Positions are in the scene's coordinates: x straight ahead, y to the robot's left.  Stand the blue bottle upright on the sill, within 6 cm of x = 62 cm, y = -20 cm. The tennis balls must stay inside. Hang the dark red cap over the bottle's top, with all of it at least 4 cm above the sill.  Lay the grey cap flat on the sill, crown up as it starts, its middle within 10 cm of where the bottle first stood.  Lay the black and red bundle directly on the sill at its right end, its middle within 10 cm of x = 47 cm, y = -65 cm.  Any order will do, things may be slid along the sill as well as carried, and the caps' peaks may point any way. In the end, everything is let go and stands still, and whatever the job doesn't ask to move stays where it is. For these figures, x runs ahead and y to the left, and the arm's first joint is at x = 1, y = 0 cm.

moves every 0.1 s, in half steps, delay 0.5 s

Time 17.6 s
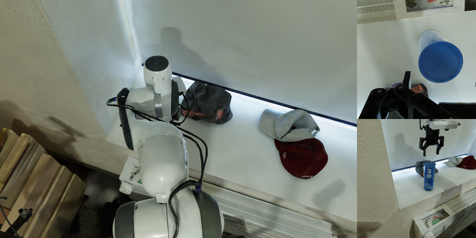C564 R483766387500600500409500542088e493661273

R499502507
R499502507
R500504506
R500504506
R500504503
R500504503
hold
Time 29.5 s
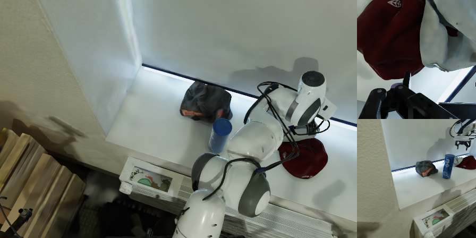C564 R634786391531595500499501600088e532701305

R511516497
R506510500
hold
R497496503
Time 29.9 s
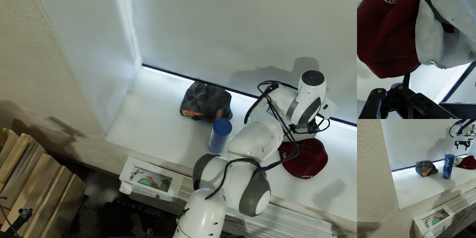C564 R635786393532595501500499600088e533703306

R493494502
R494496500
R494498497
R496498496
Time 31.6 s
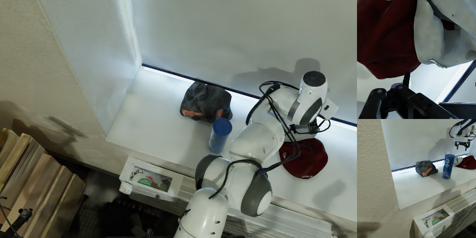C564 R638788393532595501502499600088e535706306

hold
hold
hold
hold
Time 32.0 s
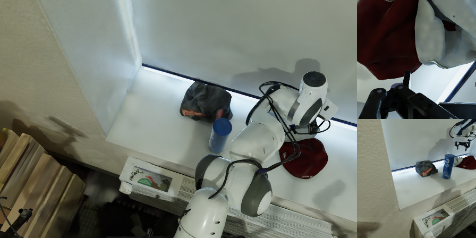C564 R637788392532595500502499600088e535706306

R499522501500502500500
R496546502499504501500
R494568500
R497584503499506499500
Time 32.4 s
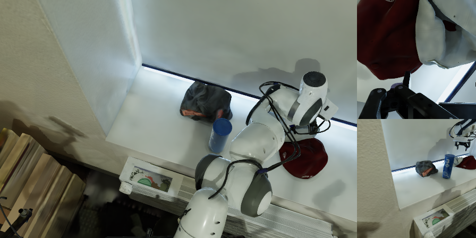C564 R637788392532595500502499600088e535705306

R503588506500506497500
R507584510501506496500
R510580513503504497500
R512574514504504496500
R513566515504504496500
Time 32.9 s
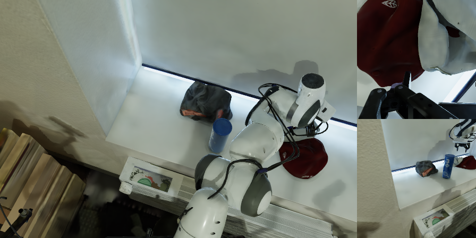C564 R636793391530595498503501600088e535706307

R514562514504504496500
R516544515506504497500
R516528518506502497500
R516518504506502497500
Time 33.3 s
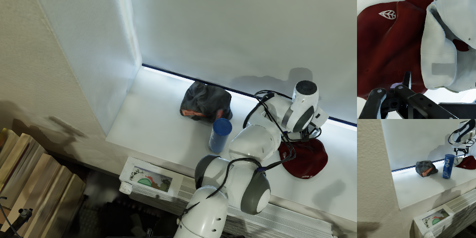C564 R634804390529596496504503600088e535711308

R515514490506504497500
R515514476506504497500
R511512463
R508508455
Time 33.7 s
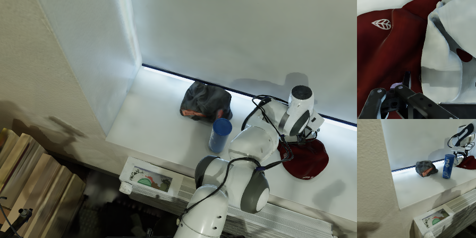C564 R634811390530595496504503600088e536714309

R503502453
R501498465
R500496477
R500496506
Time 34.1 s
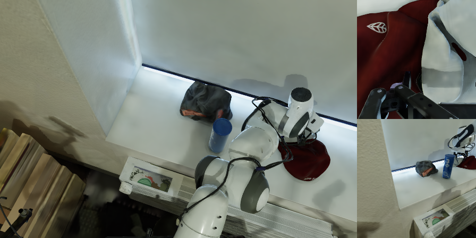C564 R635813389531595497504502600088e536714309

R503498528
R507504542
R510510554
R512528545
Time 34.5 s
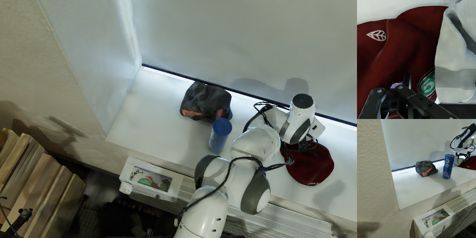C564 R636814384531595497506501600088e535710308

R515542534
R516542521
R516532515
R517520514
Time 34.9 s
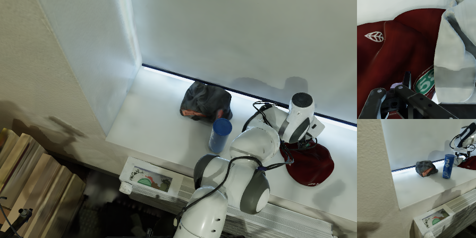C564 R634812386531595498505500600088e534710308

R517510514
R517508514
R516508512
R513508512
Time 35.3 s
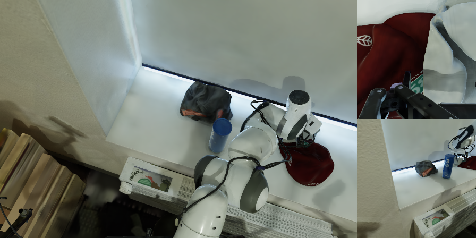C564 R634815389531595498503501600088e535714309

R510502515
R506494517
R503492514
R502492507
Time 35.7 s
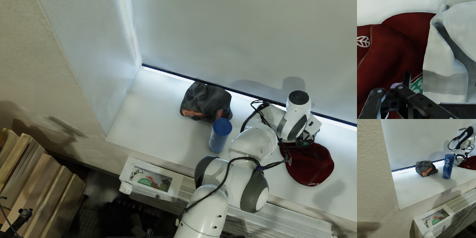C564 R635817389531595497504502600088e536716309

R501494501
R500494497
R500496497
R498498496
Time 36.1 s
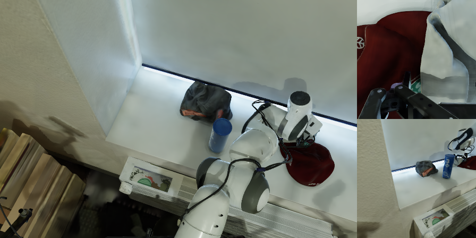C564 R636818390531595498506501600088e537719309

R497498497
R497498497
R496498499
R496498499
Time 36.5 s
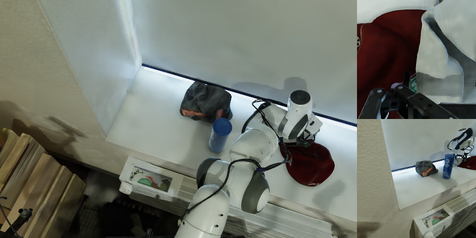C564 R636818391531595498505500600088e537720310

R496498499
R496498499
R496498499
R497498497
R497498497
R498498496
R498498496
R498500496499500501460
R497498497499500501460
R499498499500500500460
R499498501500498500460
R499498501500498500460
R500500500500498500460
R500500500500498500460
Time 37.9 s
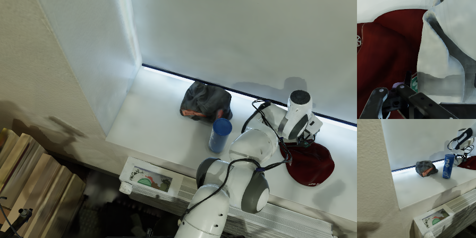C564 R636818391531595498505501600080e537719310

R500502500500498500460
R500502500500498500460
hold
hold
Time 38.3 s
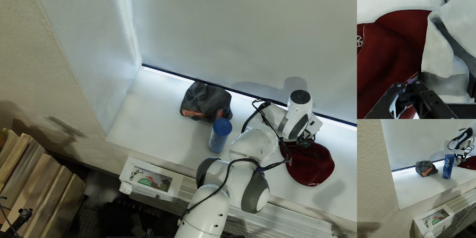C564 R636817390531595498506501600055e537719310

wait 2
R500478500
R500454497
R496426496
R491404492
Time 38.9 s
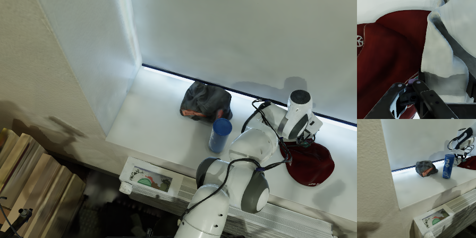C564 R636817390531595497505501600054e537719310

R476384488
R461372485
R442358483
R427350480496504502490
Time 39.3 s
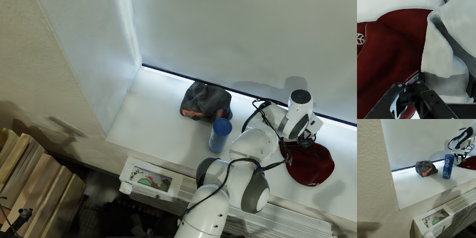C564 R636815390531595498504501600054e536717309

R417346476
R416344475497506500490
R413348472497508500490
R409352471497508497490
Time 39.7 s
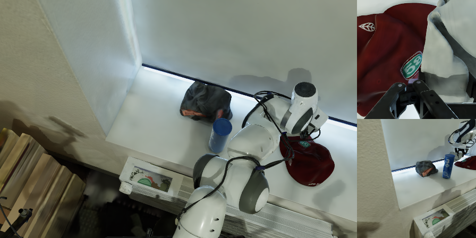C564 R634800391531595500504499600054e533707308

R398364471497508497490
R386374471497508497490
R372392472499508499490
R362406470499510499490
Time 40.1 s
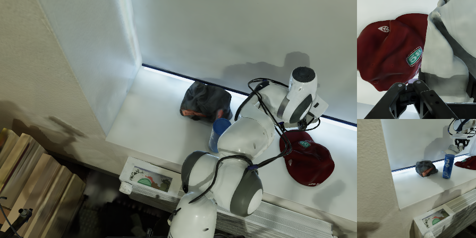C564 R623778391530595500503499600054e524691303

R355428469500510497490
R349442469498510496490
R345462468500508494490
R344472469501508496490
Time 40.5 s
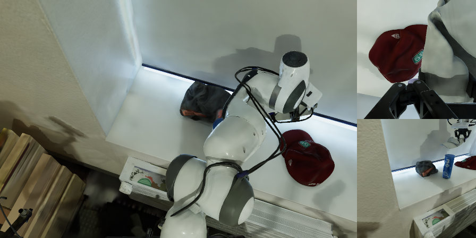C564 R607758389530595499503500600053e514678295

R347480469501508496490
R348482471501510496490
R348482473501510496490
R351482476503510494490
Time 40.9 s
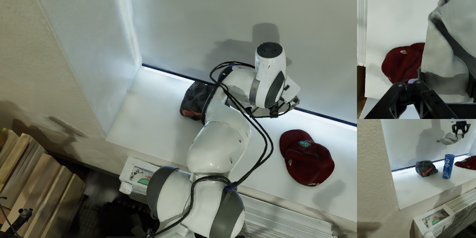C564 R584748387529596498504501600053e506667285

R351480479503508494490
R352478480504508493490
R354478482504510493490
R357478485504510493490
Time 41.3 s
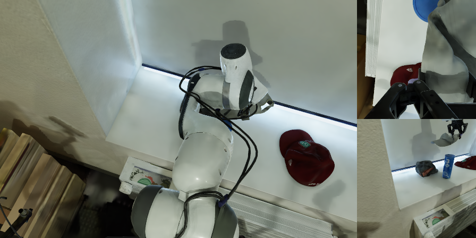C564 R558748383529596497505502600053e500661274

R360488487504510493490
R363498490504510493490
R374528493504510493490
R382552495504510493490
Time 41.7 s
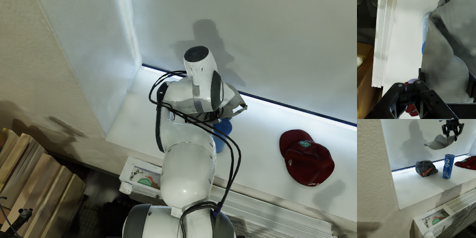C564 R532748380528596496505502600053e498658267

R408588501504512493490
R429616510506512494490
R461642521508510494490
R482656527507510496490
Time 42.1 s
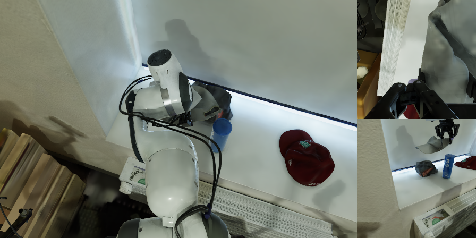C564 R507749377528596496505503600053e495657263

R498662531507510496490
R504662534507510496490
R508656535507510496490
R509650537507510498490
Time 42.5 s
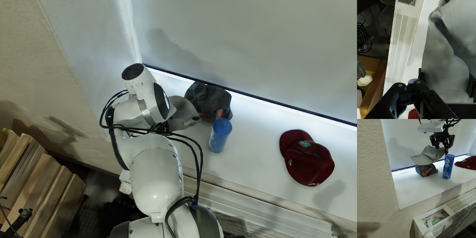C564 R492760373529596495506504600053e492657264

R509624537507510498490
R508600538507510498490
R504578537507508498490
R499564538508508500490
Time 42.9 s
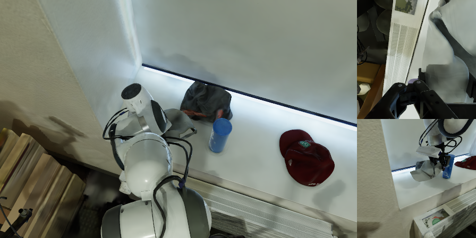C564 R488787371530595494507503600053e486662275

R499556538507508501490
R499554538507508501490
R501538540507508501490
R501524540507508501490
